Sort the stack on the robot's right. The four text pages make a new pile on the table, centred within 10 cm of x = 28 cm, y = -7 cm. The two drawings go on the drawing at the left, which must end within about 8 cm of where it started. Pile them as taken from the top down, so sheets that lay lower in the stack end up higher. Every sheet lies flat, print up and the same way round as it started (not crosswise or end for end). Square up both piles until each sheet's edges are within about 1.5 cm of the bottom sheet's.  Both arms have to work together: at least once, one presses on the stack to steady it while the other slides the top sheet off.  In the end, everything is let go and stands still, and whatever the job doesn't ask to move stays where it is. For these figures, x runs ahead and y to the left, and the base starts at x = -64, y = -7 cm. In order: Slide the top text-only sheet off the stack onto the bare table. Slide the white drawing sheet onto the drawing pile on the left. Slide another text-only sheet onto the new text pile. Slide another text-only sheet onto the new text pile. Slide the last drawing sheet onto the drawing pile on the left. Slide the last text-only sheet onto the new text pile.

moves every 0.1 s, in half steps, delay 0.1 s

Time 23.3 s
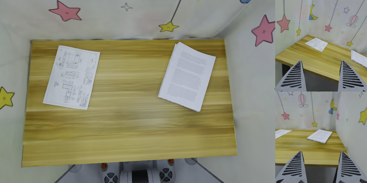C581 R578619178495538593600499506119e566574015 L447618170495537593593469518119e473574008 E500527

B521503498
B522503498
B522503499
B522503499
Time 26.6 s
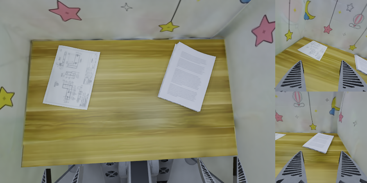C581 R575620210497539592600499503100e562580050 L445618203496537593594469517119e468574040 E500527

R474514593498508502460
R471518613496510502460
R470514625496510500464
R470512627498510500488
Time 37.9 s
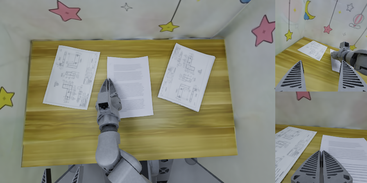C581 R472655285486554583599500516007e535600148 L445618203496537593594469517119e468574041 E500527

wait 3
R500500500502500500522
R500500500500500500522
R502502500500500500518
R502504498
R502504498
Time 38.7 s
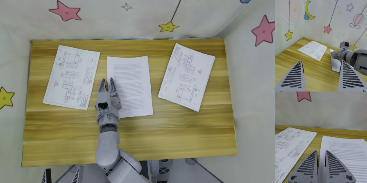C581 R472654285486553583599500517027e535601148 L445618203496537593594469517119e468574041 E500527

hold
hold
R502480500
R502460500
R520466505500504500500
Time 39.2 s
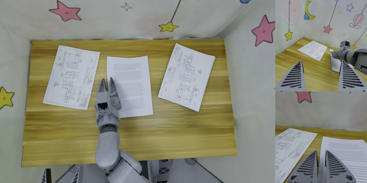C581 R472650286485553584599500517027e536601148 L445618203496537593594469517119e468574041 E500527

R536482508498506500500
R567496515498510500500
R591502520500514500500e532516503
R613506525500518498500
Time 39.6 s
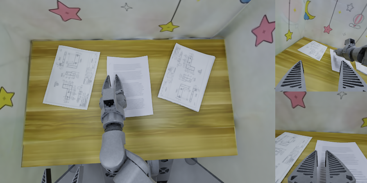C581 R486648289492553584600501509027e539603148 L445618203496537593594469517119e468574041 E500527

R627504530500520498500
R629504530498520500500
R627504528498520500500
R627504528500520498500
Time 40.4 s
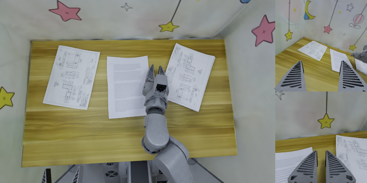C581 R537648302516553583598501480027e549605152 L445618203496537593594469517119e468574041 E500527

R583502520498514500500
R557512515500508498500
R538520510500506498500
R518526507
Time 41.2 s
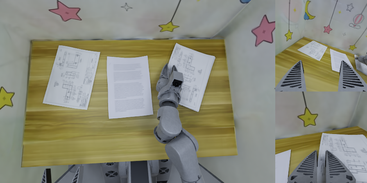C581 R548655304521554581597501474027e550605153 L445618203496537593594469517119e468574041 E500527

hold
hold
R500498502500500500473
R500498500500500500473
R500498500500500500491
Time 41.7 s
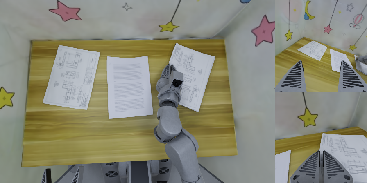C581 R548654304521554582597500474008e550605153 L445618203496537593594469517119e468574041 E500527

R500500500500500500493
R500500500500500500493
R500500500500500500493
R498484500
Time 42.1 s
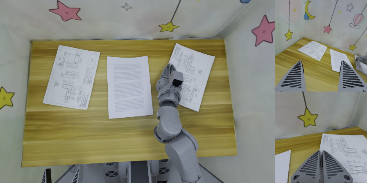C581 R548654304521554582597500474008e550605154 L445618203496537593594469517119e468574041 E500527

R498468500
R486472501
R476484503500504500493
R456496506500506500493
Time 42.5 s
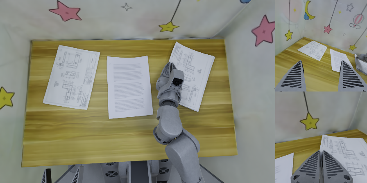C581 R546650305522553582596500474008e548603155 L445618203496537593594469517119e468574041 E500527

R439498511500508502493
R446498509500506502493
R456498508500504500493
R478512505
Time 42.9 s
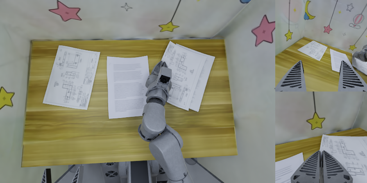C581 R536650306525554580595500470008e541599157 L445618203496537593594469517119e468574041 E500527

R490520504
R498514500
R498504500
hold
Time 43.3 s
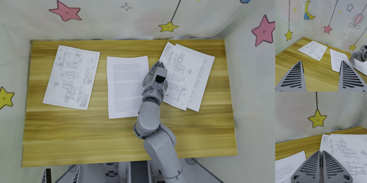C581 R535653307526554580595500469008e540597158 L445618203496537593594469517119e468574041 E500527

hold
R498500500500500502521 L521508525500504502460
R498500500500500500521 L542514550498506504460
R500500500500500500518 L566522577498510506460e433602565
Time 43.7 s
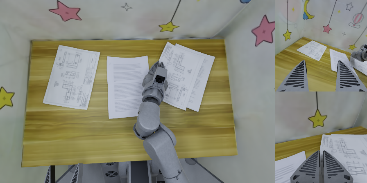C581 R534653307526554580595500469024e540597158 L449620207497538592594470515075e465581046 E500527

L578524594498512508460e426618593
R504484498 L587524600498516510462
R506470496 L583522604497516512486
R527484481498502500473 L581520604498514510500
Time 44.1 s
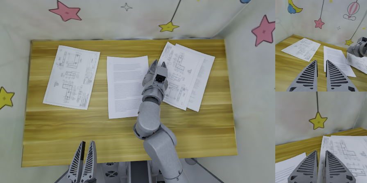C581 R534648307525553581595501470027e541599157 L465626226503541591597476507027e457601065 E500527

R546500468498504500473 L579520606498514510500
R579510446498506500491 L579520606498512510500
R601514429498508500500 L579522606498512510500
R616518417496508498500 L579522606498512510500
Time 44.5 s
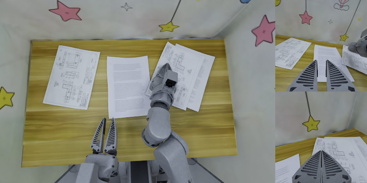C581 R550646297528552580594502466000e546605148 L484633248509545589599483498027e457614094 E500527

R616518415496508498500e526540423 L579522604498512510500
R618514415496508498500e520532421 L581520604498514508500
R606516413496506500500 L579520604498514508500e504500628
R600514423498506500500 L579520604498512510500
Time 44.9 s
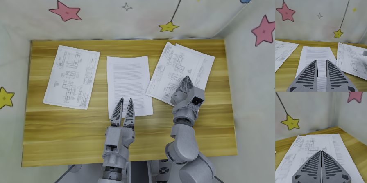C581 R573647282533552578592501460000e552612135 L501639268515548586599489489027e459616119 E500527

R591514430498506500500 L581520606498512510500
R562522451e506508458 L581516606500512508500
R540530466e497504470 L583516606500512508500
R513542481 L585516604498514508500
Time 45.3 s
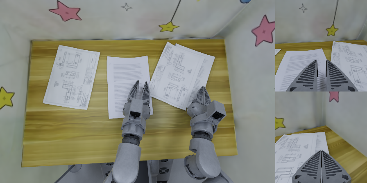C581 R584650274534553578591501459000e555614127 L517646287519552583598495481027e462609143 E500527

R506546490 L585514606498514508500e512432633
R504536494 L574508596500512508500e510426621
R502526494 L556504587500508508500
R500514496 L539510558500504504500
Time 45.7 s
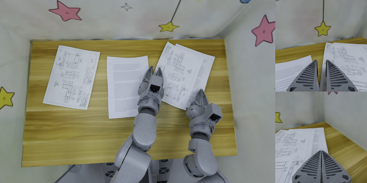C581 R585656274535553577591501458000e555615125 L530650304522555581597500474027e465599162 E500527

R500508498 L532514534502504502500
R500504498 L517526515e495476526
R500504498 L506530506e489484518
R500504498 L488518507
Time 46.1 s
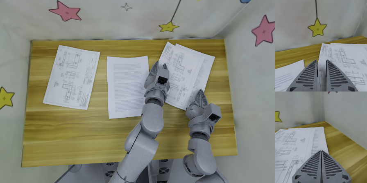C581 R585656274535553577591501458000e555615125 L534655307523554581596500472027e466593168 E500527

R500504498 L494506502
R500504498
hold
L500498500500500498473
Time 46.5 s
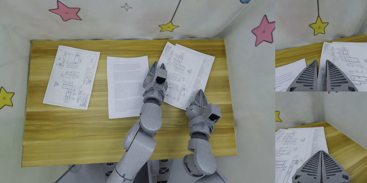C581 R585656274535553577591501458000e556615125 L533656307523554581596501472027e466592169 E500527

L500498500500500498473
L500500500500500500491
L502500500500500500493
L502500500500500500493
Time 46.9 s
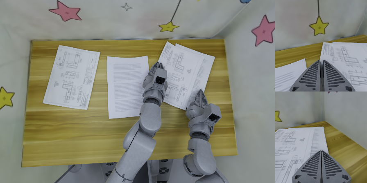C581 R585656273535553577591501458000e556615125 L533655307523554581596500472008e466593169 E500527

L500500500500500500493
L500486500
L500472500
L500470500
L496474500
L496486498
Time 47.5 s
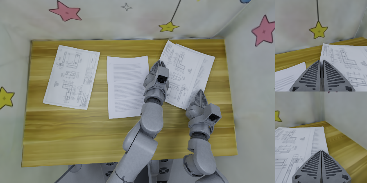C581 R585656273535553577591501458000e556615125 L534650307523554581596500472008e465592169 E500527

L496496500e490496506
L496504498e490496506
L492498504
L496498504
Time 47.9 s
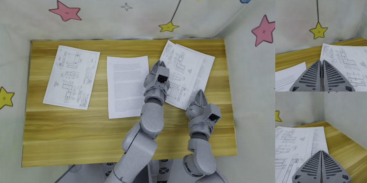C581 R585657273535553577591501458000e556615125 L534649307523554581596500472008e464592169 E500527

hold
hold
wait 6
L468500497
L436500495500498500493
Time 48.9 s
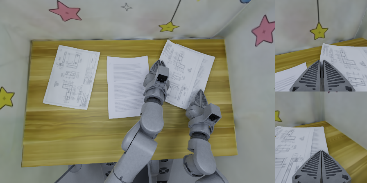C581 R585657273535553577591501458000e556615125 L530648307523554581596500473008e461594168 E500527

L408506490498494500493
L398508487498494500493
L394510487498494500493
L392510487
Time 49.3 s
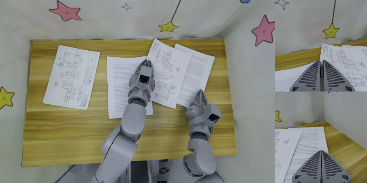C581 R585657273535553577591501458000e556615125 L510648306520554582597500477008e451598163 E500527

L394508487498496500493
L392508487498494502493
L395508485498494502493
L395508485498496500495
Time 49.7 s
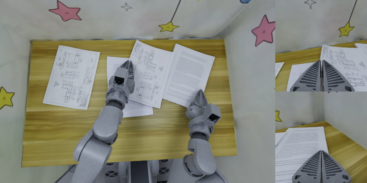C581 R585657273535553577591501458000e556615125 L489648305517554583598500480000e440600157 E500527

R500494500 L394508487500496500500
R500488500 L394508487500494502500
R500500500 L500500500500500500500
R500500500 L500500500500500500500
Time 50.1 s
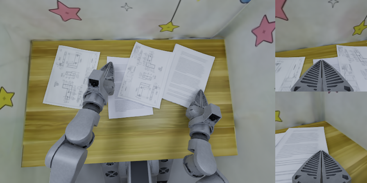C581 R585656273535553577591501459000e556615125 L477649303515554583598500482000e434601154 E500527

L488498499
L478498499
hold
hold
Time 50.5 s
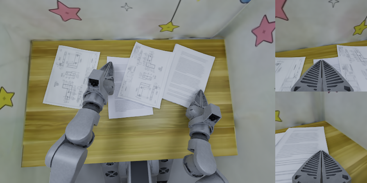C581 R585656273535553577591501458000e555615124 L475648304514554583599500483000e435601154 E500527

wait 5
L526502501500500500528
L552502504500500500528
L578504508500500500520
L588498510
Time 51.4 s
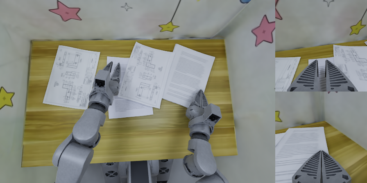C581 R585656273535553577591501458000e555615124 L486650304514554583599500483027e440601156 E500527

L576500509500498500500
L554504508
L530516507
L516526505
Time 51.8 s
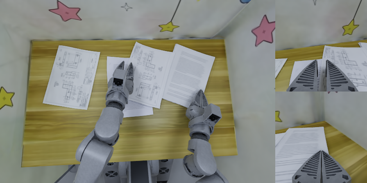C581 R585656273535553577591501458000e555615124 L496652305514554583599500484027e446601158 E500527

L504530502
L502528502
L502518500
L502506500
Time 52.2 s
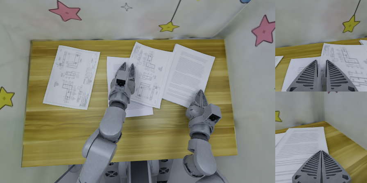C581 R585656273535553577591501458000e555615124 L496656305514554583599500484027e447601158 E500527

hold
hold
L502502500500500500473
L502502500500500500473
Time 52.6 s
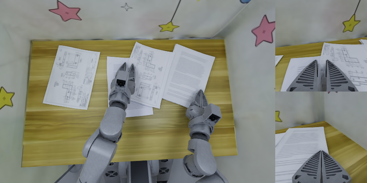C581 R585656273535553577591501458000e555615124 L496657305514554583599500484009e447601158 E500527

L500500500500500500491
L500500500500500500493
L500500500500500500493
L500500500500500500493
L500484500
L500468500
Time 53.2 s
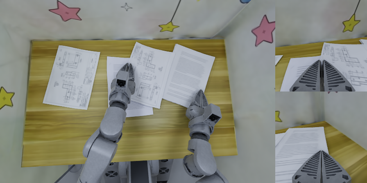C581 R585656273535553577591501458000e555615124 L496655305514554583599500484008e447601159 E500527

L498460500
L500462502
L500476502
L500490500
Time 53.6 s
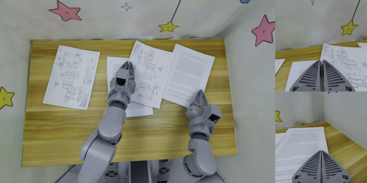C581 R585656273535553577591501458000e555615124 L496650305514554583599500484008e447601159 E500527

hold
hold
hold
hold
hold
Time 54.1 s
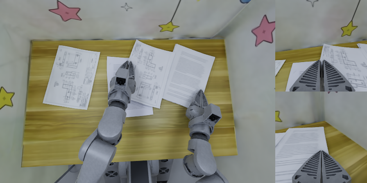C581 R585656273535553577591501458000e555615124 L496649305514554583599500484008e447601159 E500527

hold
hold
R500500500500500500528 L470500499
R500500500500500500528 L440500495500498500493
R500494500500500500520 L414502492
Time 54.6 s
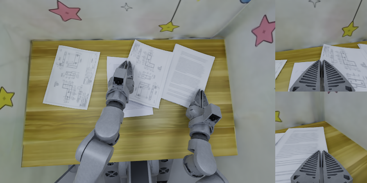C581 R585656273535553577591501458024e555615125 L488649305513554583599499485008e442601157 E500527

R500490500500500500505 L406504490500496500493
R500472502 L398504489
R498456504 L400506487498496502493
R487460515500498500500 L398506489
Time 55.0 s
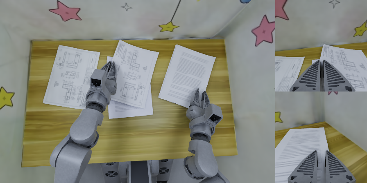C581 R584651273535554577591500459027e554614126 L469649303511554583599499488008e433602152 E500527

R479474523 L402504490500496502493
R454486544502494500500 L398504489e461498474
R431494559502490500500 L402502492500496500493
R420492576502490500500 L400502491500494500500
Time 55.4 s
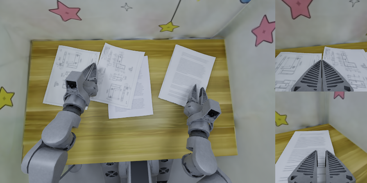C581 R576650279532554578593500462027e552613132 L451649302509554583600499490000e426600148 E500527

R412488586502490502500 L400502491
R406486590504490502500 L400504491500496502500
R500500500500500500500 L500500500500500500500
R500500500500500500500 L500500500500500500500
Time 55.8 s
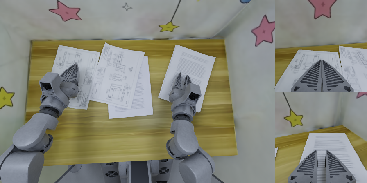C581 R563649291527554580595501468027e549609142 L436649300506555584600500493000e420599145 E500527

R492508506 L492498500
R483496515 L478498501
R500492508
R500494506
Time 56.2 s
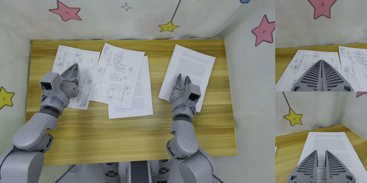C581 R563651290527555579595499467027e549609141 L436649301507555584600499493000e420599146 E500527

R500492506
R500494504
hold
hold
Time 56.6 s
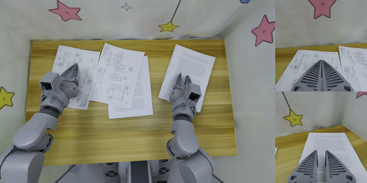C581 R563651291527555579594500467027e549609142 L436649301507554584600499493000e421599146 E500527

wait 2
L528500503500502500528
L554500504500504500528
L580500505500504500520
L594498508500506502500
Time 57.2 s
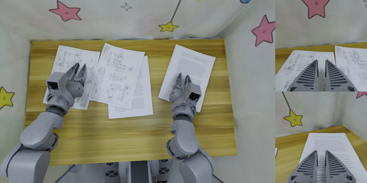C581 R563651291527555579595500467027e549609142 L448650302509555583599500490027e424600148 E500527

L582502506
L556502504
L530518503500502500500
L516530501
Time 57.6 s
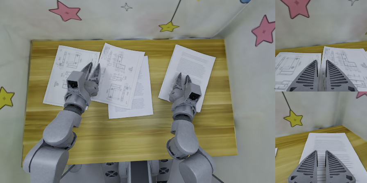C581 R563651291527555579595500467027e549609142 L459652303511554583599500487027e429601150 E500527

L504532500
L502532498
L500522498
L500510498
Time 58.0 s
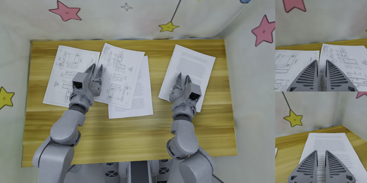C581 R563651291527555579595500467027e549609142 L459656303511554583599500487027e429601150 E500527

hold
hold
hold
L502502498500500500473
L500502498500500500473
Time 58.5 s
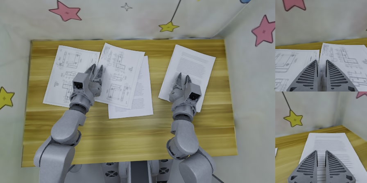C581 R563651291527555579595500467027e549609142 L459657303511555583599500487008e429602150 E500527

L500500500500500500491
L500498500500500500493
L500498500500500500493
L500498500500500500493
